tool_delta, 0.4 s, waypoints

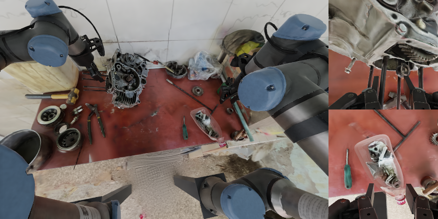R 315 436 277, 0 100 -1, 100 0 3, 46. L -293 500 430, 13 99 6, 49 -1 -87, 36. Camera 697, 7 89 46, 100 -8 0

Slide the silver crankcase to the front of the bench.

R500500500500500500501 L493523498502500485501
